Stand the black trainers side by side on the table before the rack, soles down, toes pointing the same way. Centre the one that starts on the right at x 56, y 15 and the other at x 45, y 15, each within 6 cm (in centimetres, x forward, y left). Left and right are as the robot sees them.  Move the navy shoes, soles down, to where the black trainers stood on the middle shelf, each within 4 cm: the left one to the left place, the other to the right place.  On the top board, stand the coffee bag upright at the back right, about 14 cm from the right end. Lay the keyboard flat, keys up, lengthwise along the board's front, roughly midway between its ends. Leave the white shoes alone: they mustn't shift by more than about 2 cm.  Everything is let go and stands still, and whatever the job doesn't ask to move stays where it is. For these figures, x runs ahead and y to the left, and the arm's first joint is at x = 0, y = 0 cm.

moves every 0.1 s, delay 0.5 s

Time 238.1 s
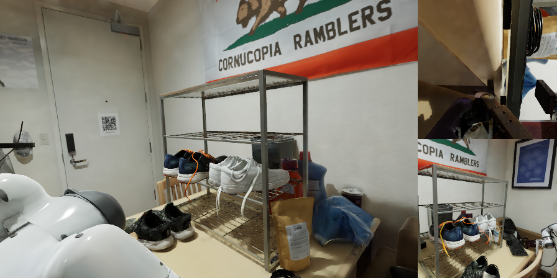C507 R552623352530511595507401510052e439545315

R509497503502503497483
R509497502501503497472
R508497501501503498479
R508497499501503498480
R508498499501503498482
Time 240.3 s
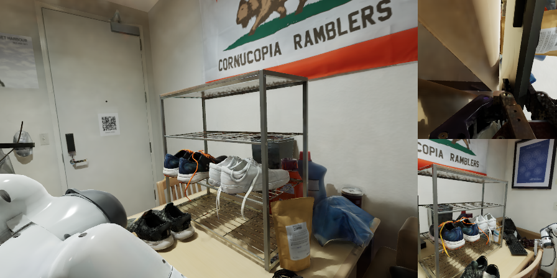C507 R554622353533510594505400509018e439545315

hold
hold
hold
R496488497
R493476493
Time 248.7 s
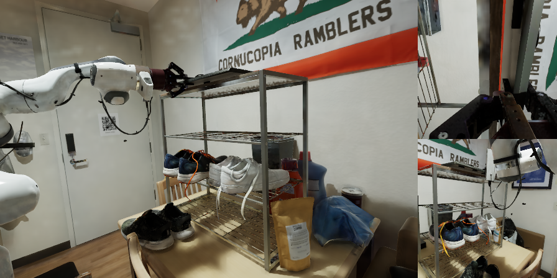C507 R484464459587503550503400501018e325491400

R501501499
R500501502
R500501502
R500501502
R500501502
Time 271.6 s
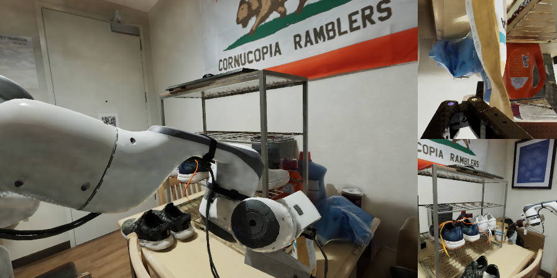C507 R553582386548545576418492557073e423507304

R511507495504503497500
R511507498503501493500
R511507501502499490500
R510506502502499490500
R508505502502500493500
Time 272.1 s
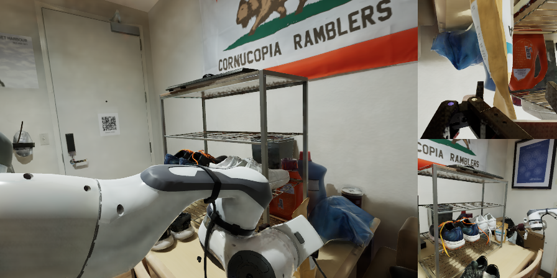C507 R554586384552532579418492557073e422521296

R506503501502500496500
R505502500
R505501499
R504500499
R503500500
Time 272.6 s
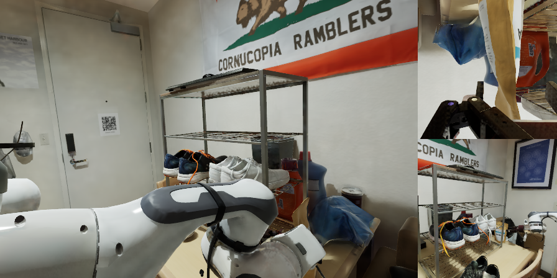C507 R556589384554525581417498556073e423529293

R502501501
R501502502
R501502502
R501502502
R501502501
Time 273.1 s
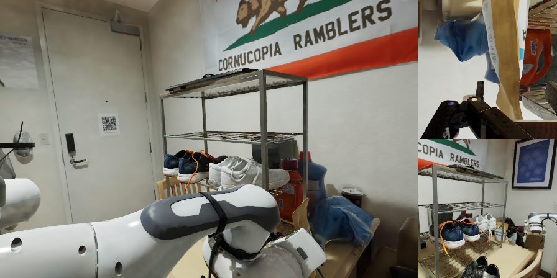C507 R557589383554523581417499556073e423532293

hold
hold
hold
hold
hold
hold
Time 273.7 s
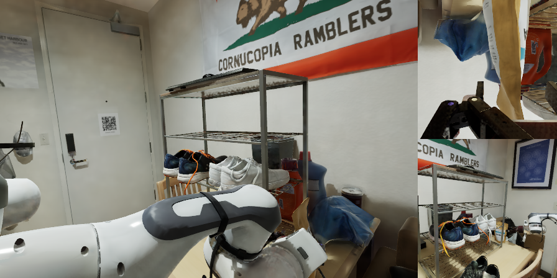C507 R557589384554523581417499556073e423533293

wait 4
R507508503501501499500
R514516507502501499500
R520520511503501498500
R524522514504501498500
R520516511503501498500
R519513510503502498500
R517509508502502499500
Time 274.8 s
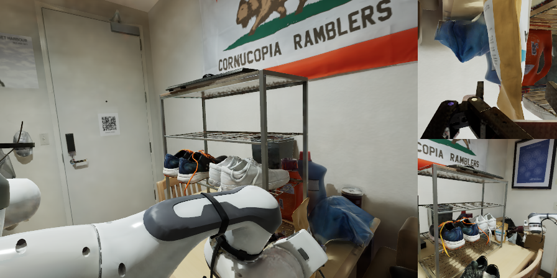C507 R558590384554523581417500556073e424534294

R514505505e510504513
R510502506e509500511
R507501507502500499500
R504500508
R502500509
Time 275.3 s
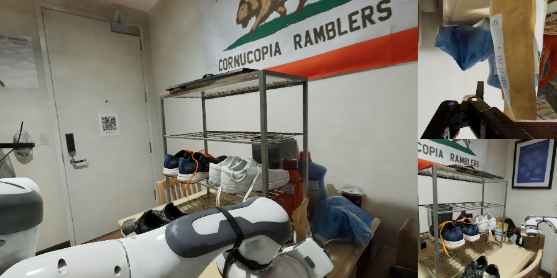C507 R563596388555521581417500556073e428540299

R502501509501500501500e506494508
R501501509e506493509
R502501506
R501500503500500501460
R501499500500500501460
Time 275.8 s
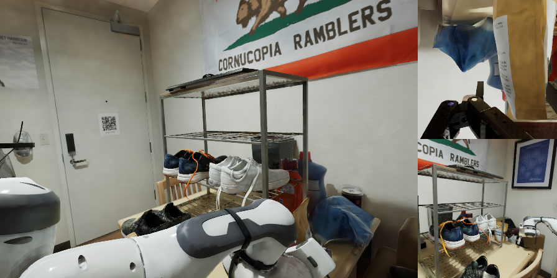C507 R566597392555520581417501555073e431542302

R500499498500500501460
R500499498500500501460
R501500497499501501460
R501499498499501501460
R501499498499501501460
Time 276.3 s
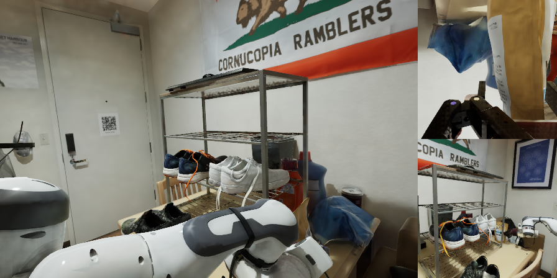C507 R566598395554518582416500555060e432542304

R500500499499501501460
hold
hold
hold
hold
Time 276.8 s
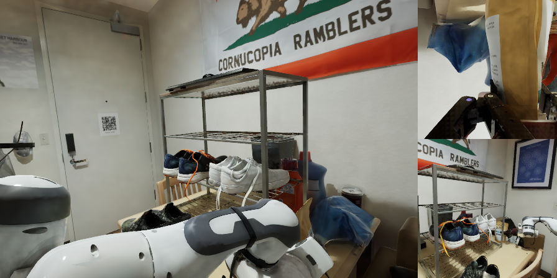C507 R566598394554518582416500555046e433541304

hold
hold
hold
hold
hold
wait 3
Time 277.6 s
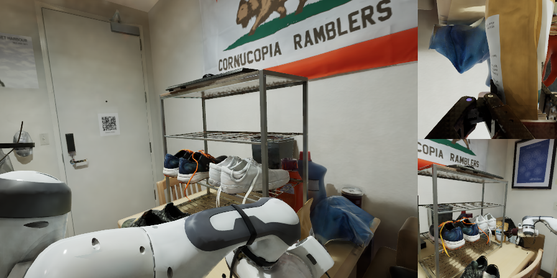C507 R566598394554520582417500555046e433539304

hold
R500483499500499499490
R501466497
R502449496
R503435494499499499490
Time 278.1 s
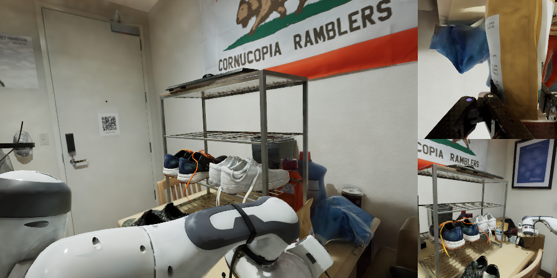C507 R566598394555520581417500556046e433538304

R503429493498499499490
R503428493
R502429493498500500490
R502430494
R502430495
R502429496499500501490
R501426497
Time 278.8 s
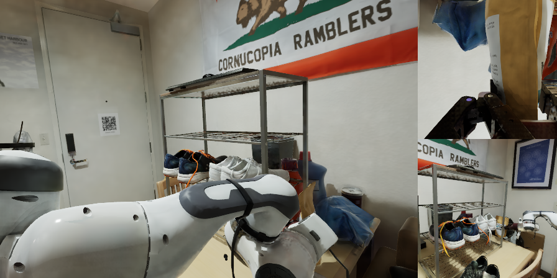C507 R569579393555519581417503556046e432530305

R501424498
R501420498500500501490
R503417497500501500490
R503414496
R503413496501502500490
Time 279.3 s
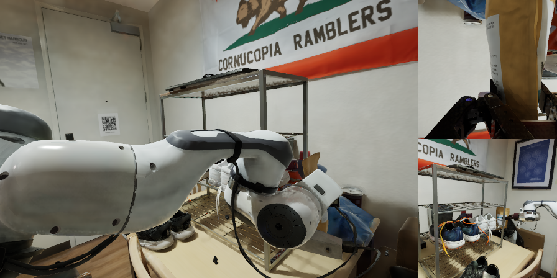C507 R572557392557519580418505557046e429516306

R504412496501502500490
R504412496501503499490
R504412497502503499490
R504412497502503499490
R503412496502504499490
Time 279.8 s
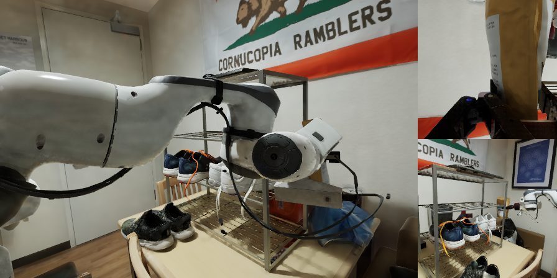C507 R573530393559520578420506559046e425502311

R504413494502504498490
R504414493502504498490
R503414492501504499490
R503415492501505499490
R502415493501505499490
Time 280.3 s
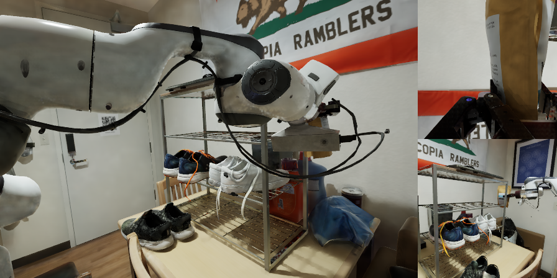C507 R573497393564517575423507564046e420489320

R501421497502505499490
R500428501502504500490
R499436504502504500490
R499441505502504500490
R496445511502505500490
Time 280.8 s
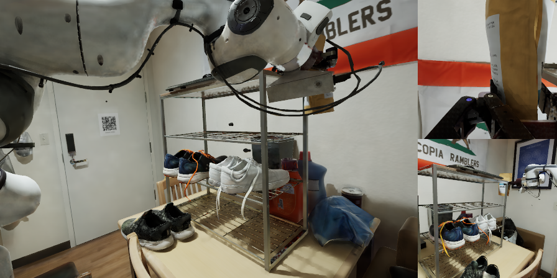C507 R574467393569513571428507569046e417482329

R494448517502505500490
R491462525501504500490
R490474531501504500490
R490485532500504501490
R489479531503507498490
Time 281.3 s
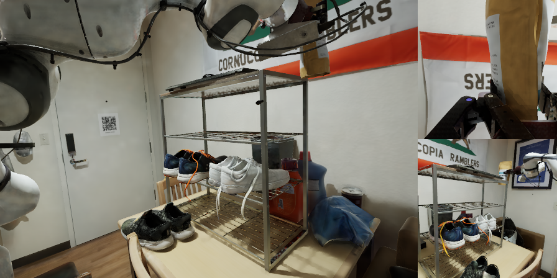C507 R572444397573510567432507573046e416479338

R487470530507511496490
R489470531508512496490
R491476533507512498490
R497487525504509500490
R503498525503508502490
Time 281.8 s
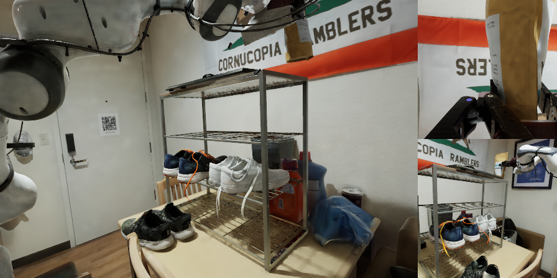C507 R566430411576508565435507575046e415477348

R509505527501506504490
R512508524501505504490
R512513530499504505490
R514518535498502507490
R515519530497502507490
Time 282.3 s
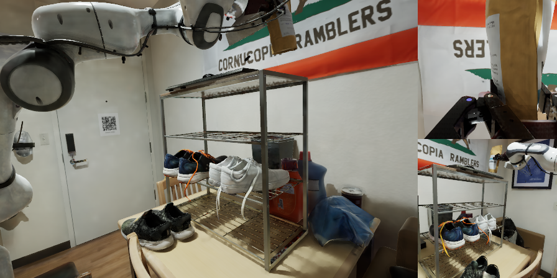C507 R559420428583499556444503583046e413476358

R515522533497501507490
R515524534496502508490
R513530534495501508490
R511532532495501508490
R510532526495501506490
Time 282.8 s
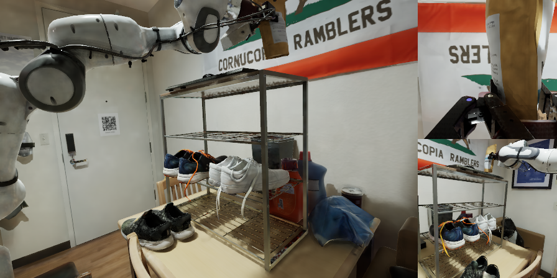C507 R558421439585504553447501585046e414478366

R511527516496502505490
R511525509496502504490
R511525504497502504490
R510525502497502504490
R510525501497502503490
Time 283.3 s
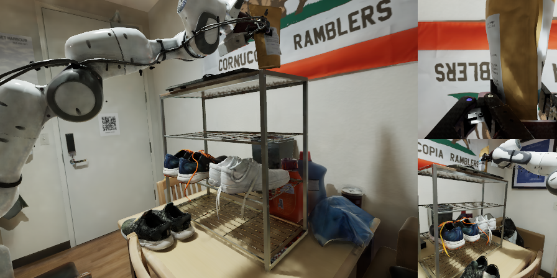C507 R557429454583514553446500584046e418484374

R509525501496502503490
R509525499497502502490
R508523497498503501490
R509519494499503500490
R509516491499503500490
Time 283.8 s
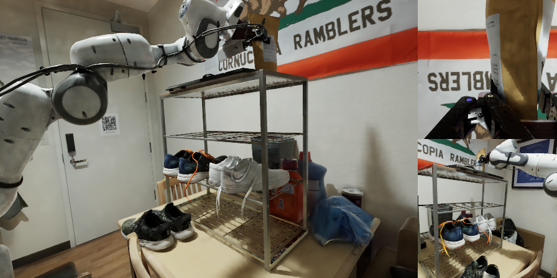C507 R557432458583517554446500584046e418485376

R508514490499503500490
R508513490499503501490
R507513491498503501490
R507513492498502502490
R507513493498502502490
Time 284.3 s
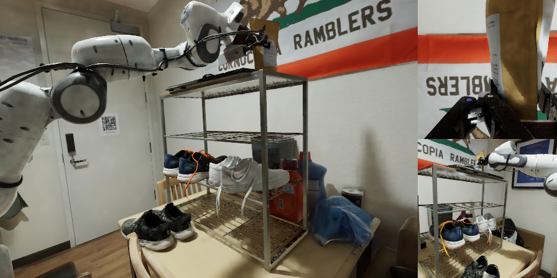C507 R558436460583516554446500584046e418484376

R508514493498502502490
R507513494498502501490
R505509497
R502504499
hold
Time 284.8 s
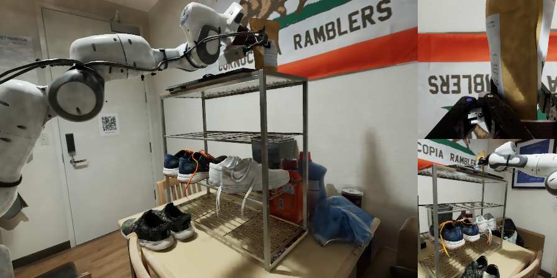C507 R558436459583516553446499584046e417483375

hold
hold
R500500501500500500522
R500500501500500500522
R500500501500500500522
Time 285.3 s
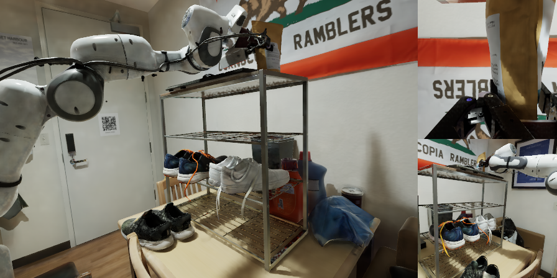C507 R560439457584517551448500585046e417483374

R500501501500500501516
R501502501500500501507
R501503501
R501503501
R501503501
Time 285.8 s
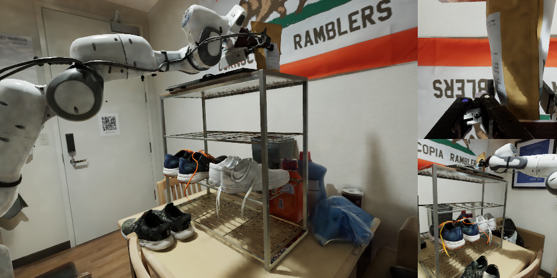C507 R559439457584517551448501585061e417483374

R501503501
R501503501
R501502501
hold
R487498495
R474495489499499500500
R473495488
R464491482499499500505
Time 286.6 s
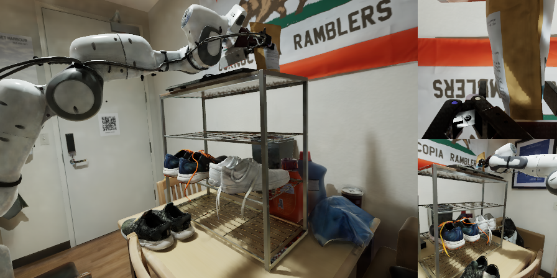C507 R559439457584518551448500585068e416482374

R457489479499499500505
R458491480
R458492480
R461494482
R465496484497499498500
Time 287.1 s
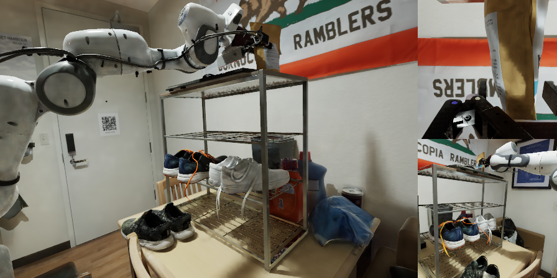C507 R556438456584518551448501585068e413479371

R470497486497499498500
R475498489498499497500
R481499489
R486499490
R489499489499499498500
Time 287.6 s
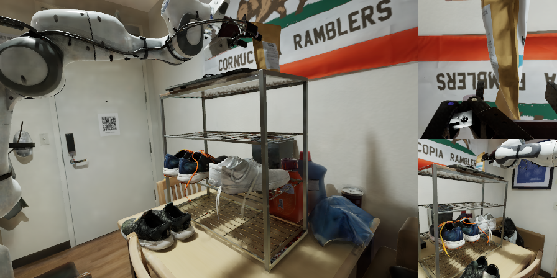C507 R543432449584519551448499585073e400469365

R491498489
R491497490500500498500
R491497490
R492498493
R493498495
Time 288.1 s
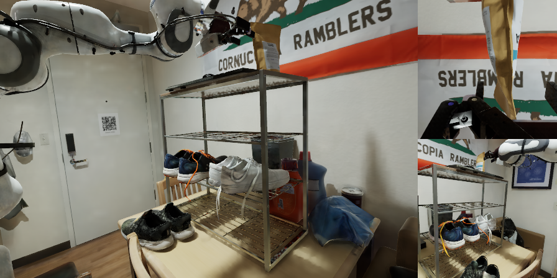C507 R538431446584519551448500585073e392465362

R494499497
R495499499
R495499499500498498500
R495498499500498497500
R496498499
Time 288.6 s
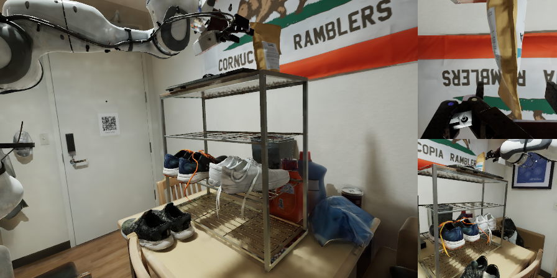C507 R537430443584519550449499586073e390464361

R497499499
R498500500
hold
hold
hold
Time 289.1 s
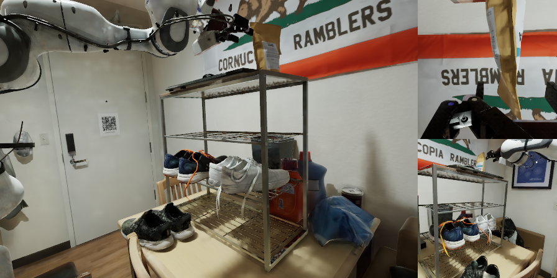C507 R536430442584518551448499585073e389464361

hold
hold
hold
hold
hold
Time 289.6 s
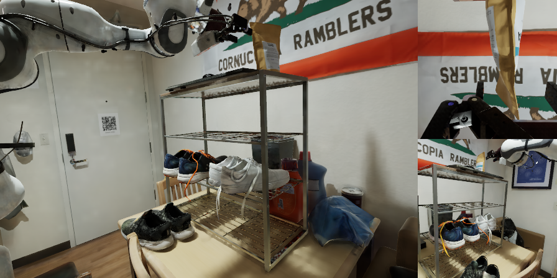C507 R535430442584517552448500585073e388464361

hold
hold
hold
hold
hold
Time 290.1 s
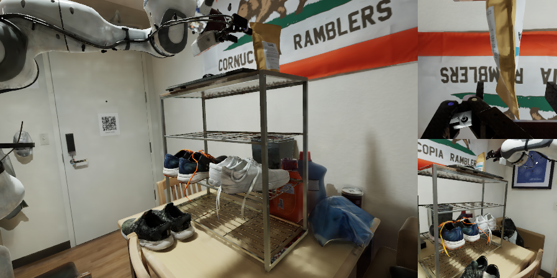C507 R535430442584517552448500585073e388464361

hold
hold
hold
hold
hold
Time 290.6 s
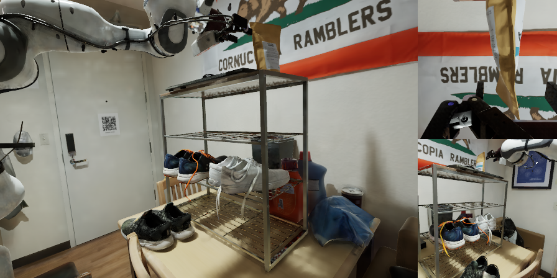C507 R535430442584517552448500585073e388464361

done
